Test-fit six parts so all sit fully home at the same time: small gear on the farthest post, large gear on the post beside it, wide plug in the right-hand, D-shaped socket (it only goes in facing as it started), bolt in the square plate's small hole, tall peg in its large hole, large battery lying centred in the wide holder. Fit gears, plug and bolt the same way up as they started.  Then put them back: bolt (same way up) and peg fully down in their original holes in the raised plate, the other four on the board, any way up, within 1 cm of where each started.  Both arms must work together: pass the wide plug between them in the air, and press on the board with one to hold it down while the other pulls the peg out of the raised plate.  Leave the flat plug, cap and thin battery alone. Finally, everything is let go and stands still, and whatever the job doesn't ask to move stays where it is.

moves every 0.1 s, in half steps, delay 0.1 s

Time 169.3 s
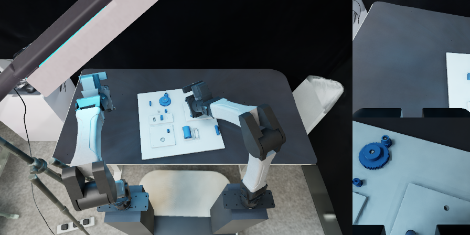C557 R519719395469575558588501547013 L426684377485570570597498523000

R488502519492498497490
R485506520492498497490
R483508524492498497490
R483512524492498497490
R485516522491498495490
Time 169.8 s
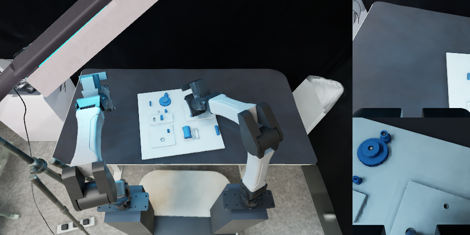C557 R519719395471580553588501547013 L426684377485570570597498523000

R485522522491498495490
R485524522491498495490
R488526515491498495490
R493518507492498497490
R493512505494498497490
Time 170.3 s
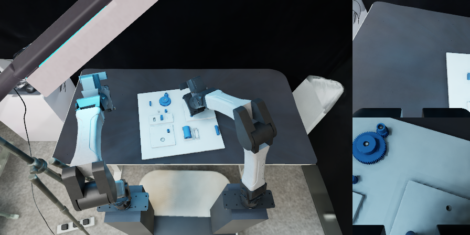C557 R518721396474584547588501547013 L426684377485570570597498523000

R493512505494498497490
R493510507
R493512507
R493512507
R493512507
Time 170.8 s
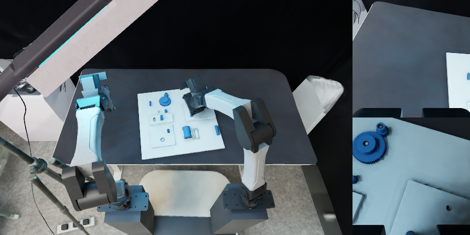C557 R518721396475585546588501547013 L426684377485570570597498523000

R493512505
R496510503
R496506503
R496504503
R496504503
R496504503
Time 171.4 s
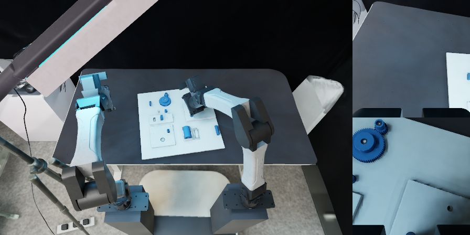C557 R518722396476586545588501547013 L426684377485570570597498523000

R496504503
R498502504
hold
hold
R500498502502500500521
R500498500500500500521
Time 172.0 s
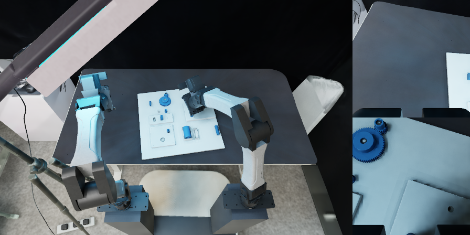C557 R518722396476586544588500547013 L426684377485570570597498523000

R498488504502500502519
R495468507
R492442513509500505500
R490424519511500507500
R490412515511500507500
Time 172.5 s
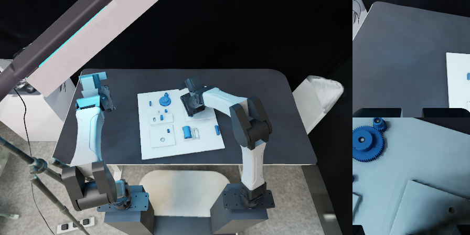C557 R518723397477587543588500547034 L426684377485570570597498523000

R490402513513500508500
R493402511513500508500
R495400507513500508500
R500416500509500505500
R503432494508500503500
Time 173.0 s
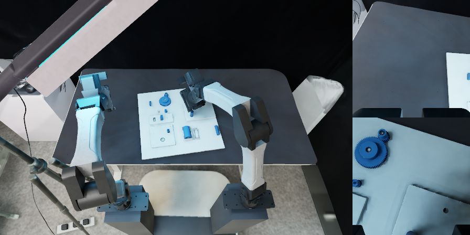C557 R518715397477588542588500547034 L426684377485570570597498523000

R503444494506500503500
R500446496507500505500
R476440485511492505500
R452436466511486505500
R446434459511484505500
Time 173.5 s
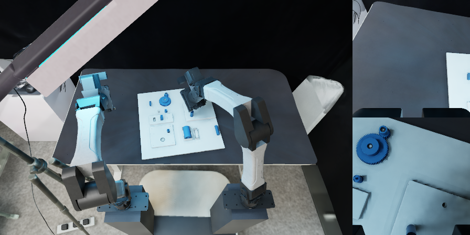C557 R517714395478589540588500548034 L426684377485570570597498523000

R440438448509482505500
R444444443507482505500
R447452439506482503500
R448460433504482502500
R450468431502482500500
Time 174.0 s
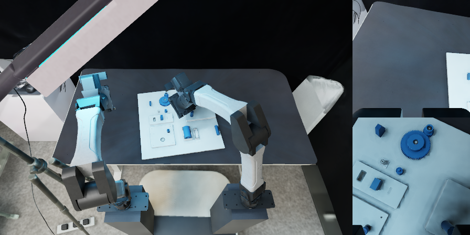C557 R505711385472589536580500560034 L426684377485570570597498523000

R458472434502486500500
R467480444502488500500
R477488455502492502500
R488496464502494500500
R492496469502496500500
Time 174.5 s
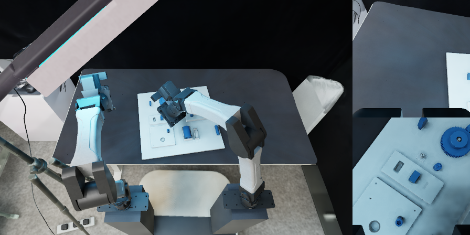C557 R495712374470590530572501570034 L426684377485570570597498523000

R495492475
R498494482502498502500
R502498486
R502500486502498500500
R502504484
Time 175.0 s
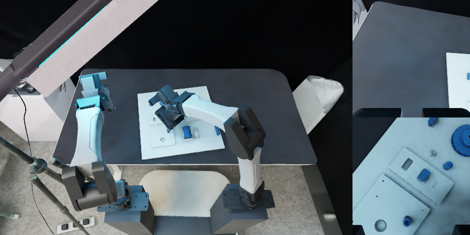C557 R494714372469590530570501571034 L426684377485570570597498523000

R502508484500496500500
R502508484
R504504486
R504500486
R504500486
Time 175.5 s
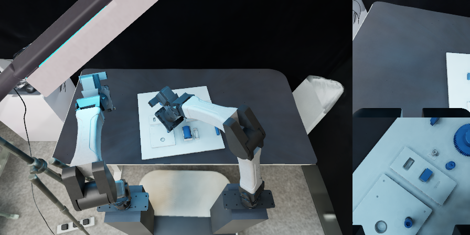C557 R493715372468590530570501572034 L426684377485570570597498523000

R504500486
R504500486
R503498490
R503492494
R500490498
R500488500
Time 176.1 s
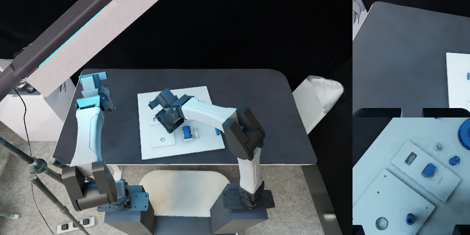C557 R494717370470591528569501572034 L426684377485570570597498523000

R498486502
R498486502
R498488502
R500490502
R500496500
hold
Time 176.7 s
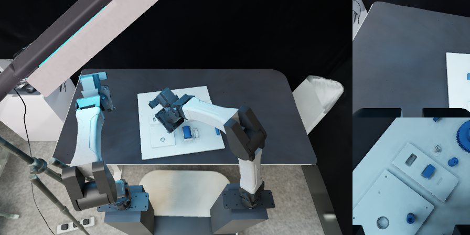C557 R494716370469590529569501573034 L426684377485570570597498523000

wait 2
R493514507
R486526512
R489528511
R491538509
R491546509495498495500
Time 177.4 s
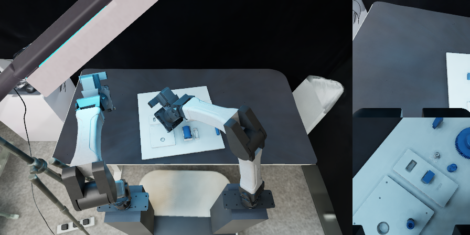C557 R492715372466589531569501573034 L426684377485570570597498523000

R489546511495498495500
R491540507497498496500
R491534509
R491532509
R493538507495500495500
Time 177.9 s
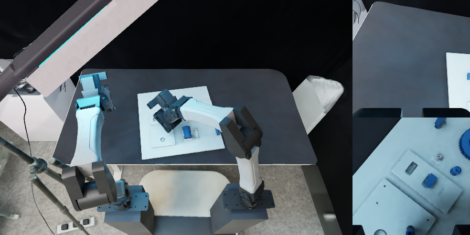C557 R491719373466589531568500573034 L426684377485570570597498523000

R493540505495500495500
R493536507497500496500
R493526507
R495524505
R496524503
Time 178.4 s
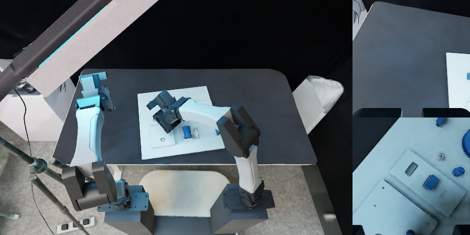C557 R490721373467589531568500573034 L426684377485570570597498523000

R496524503
R496524503
R496524503
R496518503
R493504505
R493494507
R495492505
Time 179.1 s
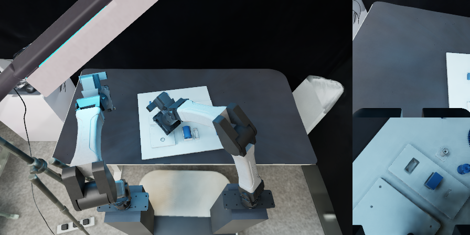C557 R490725373469590529568500573034 L426684377485570570597498523000

hold
hold
hold
R502500500500500500466
R502500504500500500466
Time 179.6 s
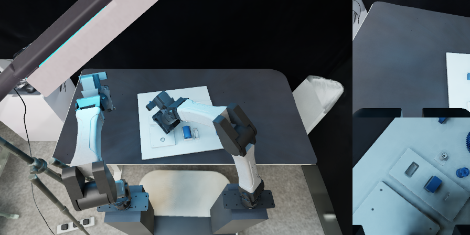C557 R490724374468590529568500573026 L426684377485570570597498523000

R502496504502500500481
R502492502502500502491
R502488502502502502491
R502484502504502502491
R502480502
R502476502503502504491
R502472502505500505491
R502468500505502507491
R497450506507502509491
R493434511509502511491
R497438508507502509491
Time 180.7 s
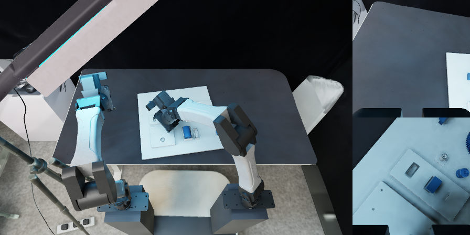C557 R490723374468590530568500573010 L426684377485570570597498523000

R502446504505502507491
R521446523507508507491
R544446540509516507491
R560450558511522509491
R574458571513526510491
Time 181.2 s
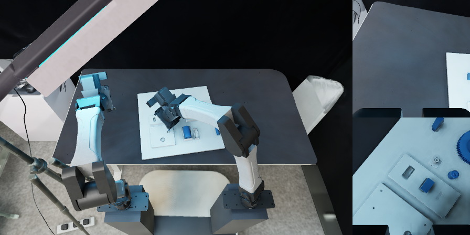C557 R491718376467589532570500572010 L426684377485570570597498523000

R571470565511524507491
R574484555509522505491
R576490552508520503491
R577490550508520503491
R578486554507522505491
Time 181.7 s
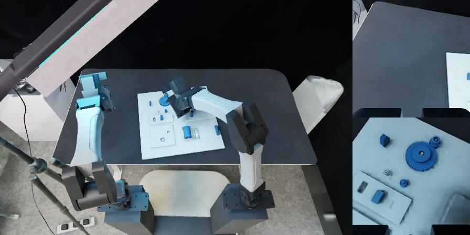C557 R501715389468585542579500561010 L426684377485570570597498523000

R578488552507522505491
R575488549507520505491
R575492549507520505491
R571496545506520503491
R566498538504518502491
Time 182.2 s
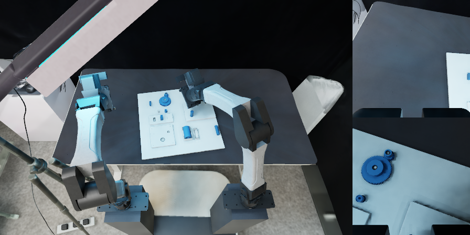C557 R515714404472581552588499548010 L426684377485570570597498523000

R545502524502512502491
R538508521502510502491
R534514520502510502491
R536520518500510502491
R537526514496510502491
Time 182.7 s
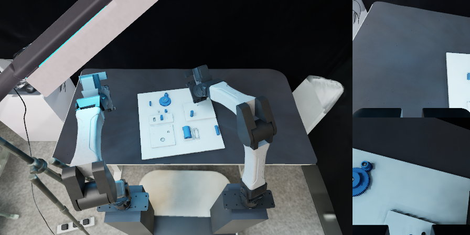C557 R522712410474577558591499542010 L426684377485570570597498523000

R531528508496508500491
R524528503496508502491
R518528500496506502491
R521536496494506499491
R521542492494508499491
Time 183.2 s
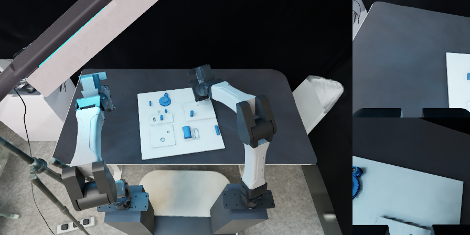C557 R524714413475576560592499540010 L426684377485570570597498523000

R521540490494508499491
R522536487492508499491
R522532487492506499491
R522528488492506499491
R522528488492506499491
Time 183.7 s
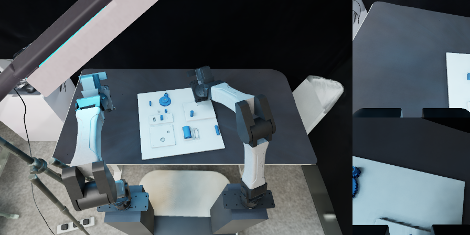C557 R524716414475576560592499539010 L426684377485570570597498523000

R522528488492506499491
R522526488492506499491
R517522490494506499491
R509512493
R502506496
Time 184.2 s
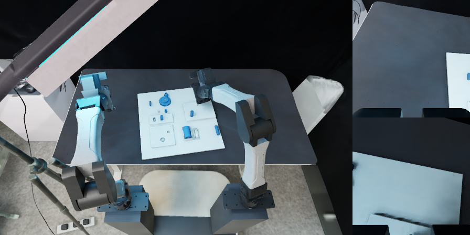C557 R527719412477578559593500537010 L426684377485570570597498523000

hold
hold
hold
R502508498
R502516498
R503516494
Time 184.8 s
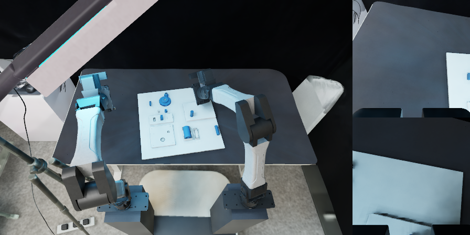C557 R527720412476577559593500537010 L426684377485570570597498523000

R503512494
R500508496
R499506494
R501504490
R502502486
R502502486
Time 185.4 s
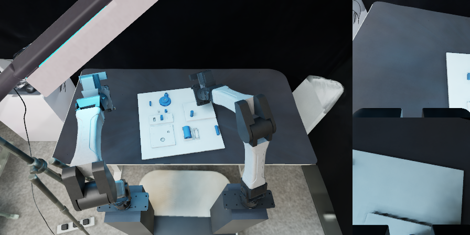C557 R527721412477577559593500536010 L426684377485570570597498523000

R502502486
R502504486
R502504486
R502504486
R502504486
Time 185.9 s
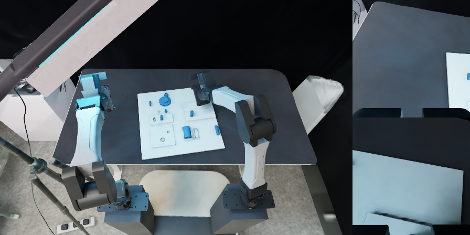C557 R527721412477577560593500536010 L426684377485570570597498523000

R501508488
R499508492496498500491
R501506494
R498506496
R498506496
R498506496
R493500509
R490496519
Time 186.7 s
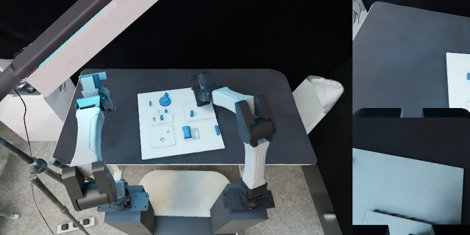C557 R527722411477577560593500536010 L426684377485570570597498523000

R487492523
R487494525496498500491
R487494527494498497491
R484494528492498497491
R484494530492498497491
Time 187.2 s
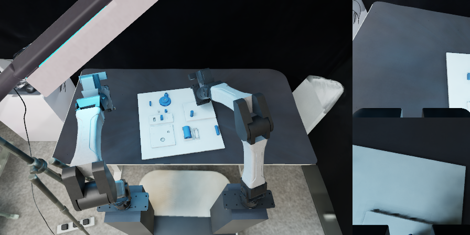C557 R527722412479582554593500536010 L426684377485570570597498523000

R487496525494498497491
R490498517496498500491
R493500511496498500491
R493500511
R493502507496498500491
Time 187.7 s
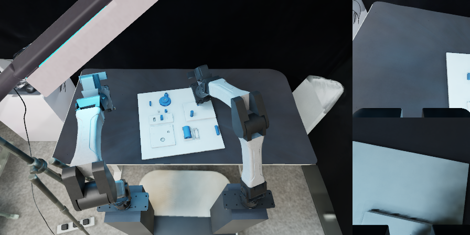C557 R527722412481586548593500536010 L426684377485570570597498523000

R496504503494498497491
R496504503494498497491
R495502505
R495502505
R495502505
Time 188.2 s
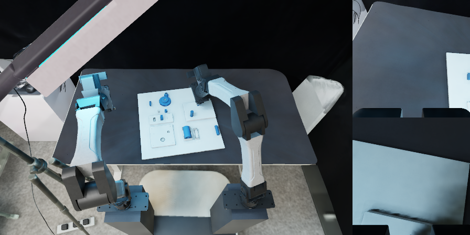C557 R527722412482587546593500536010 L426684377485570570597498523000

R495502505
R495502505
R495502505
R498502504
hold
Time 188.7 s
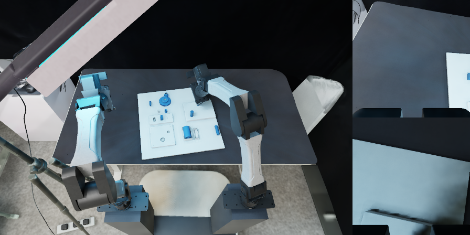C557 R527723412482587545593500536010 L426684377485570570597498523000

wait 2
R497500510
R494500517
R492502519498500500491
R491500521496500500491
R494498513496500500491
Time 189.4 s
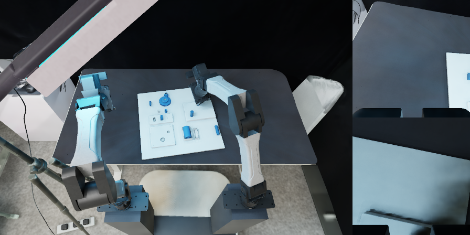C557 R527724413484590541593500536010 L426684377485570570597498523000

R497498506498500500491
R498498504
R498498502500500500491
R498496502500500500521
R498494504500500500521
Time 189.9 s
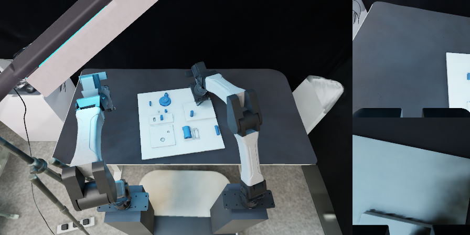C557 R527724412485591538593500536011 L426684377485570570597498523000

R497484508504500502518
R492468519509500505500
R489446525511500505500
R488428529515500506500
R488420529515500506540
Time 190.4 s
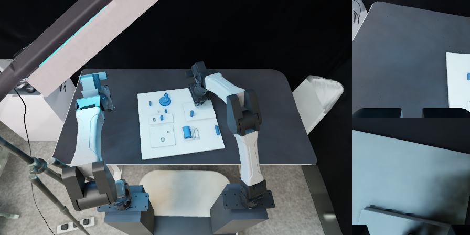C557 R527723412486592536593500536029 L426684377485570570597498523000

R489418523513500506540
R494434513509500505531
R497452506508500503509
R493462487504486502500
R487456478506472503500
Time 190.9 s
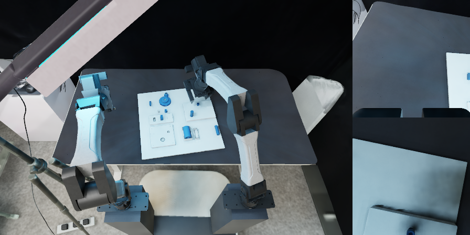C557 R527717412486593535593500537074 L426684377485570570597498523000

R484456468508458503500
R479456453508450503500
R474454447510444503500
R470452448511442505500
R470454452511442505500
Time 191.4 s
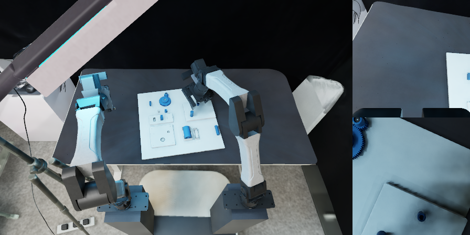C557 R527717405481594528584500555074 L426684377485570570597498523000

R467458442507440507500
R460464435505438507500
R464464447509440507500
R472462450511442507500
R474460452511442507500
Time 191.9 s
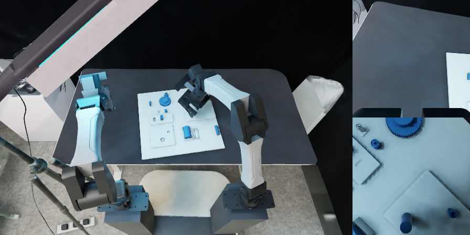C557 R523716394472594518557501582074 L426684377485570570597498523000

R474462450511442505500
R472464450511442505500
R474466450511442505500
R476466451511444507500
R477468453511446507500
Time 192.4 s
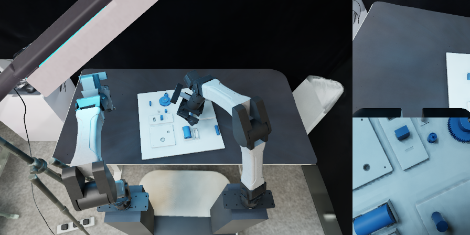C557 R520715384468595507525502597074 L426684377485570570597498523000

R477468459511452507500
R478468465511458507500
R483474472509466507500
R489478476507472507500
R492480481507478507500
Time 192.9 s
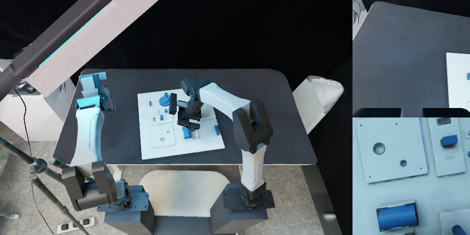C557 R517715377467595497499502600074 L426684377485570570597498523000

R492480481507480507500
R492480479505480507500
R490478479505480507500
R490476487507486507500
R489476491509490507500
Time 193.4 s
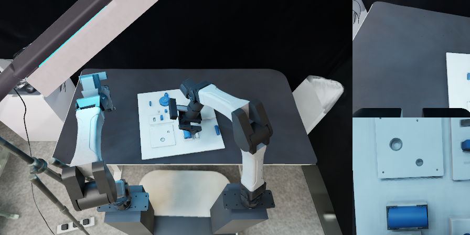C557 R517716374469595492489504599074 L426684377485570570597498523000

R491474493509494507500
R493474495509496507500
R492472497509498507500
R492472497509498507500
R492474499507498507500
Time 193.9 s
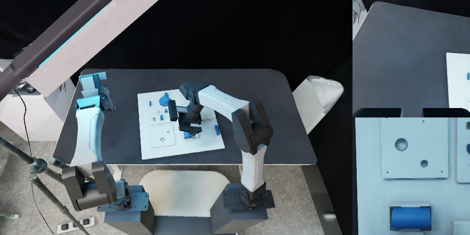C557 R517716373469595492485504599074 L426684377485570570597498523000

R494484501505498505500
R498496500
hold
hold
hold
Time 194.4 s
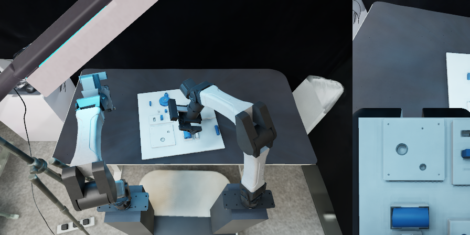C557 R516713373466594494484500599074 L426684377485570570597498523000

hold
R490514501
R484526500
R487528494
R493532493494502497500
R495534495494504497500
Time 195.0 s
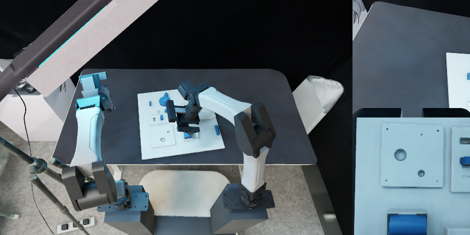C557 R514715373465593496482497598074 L426684377485570570597498523000

R495538495492504497500
R497538492491504495500
R497540492491504495500
R499542492491504495500
R499544492491504495500
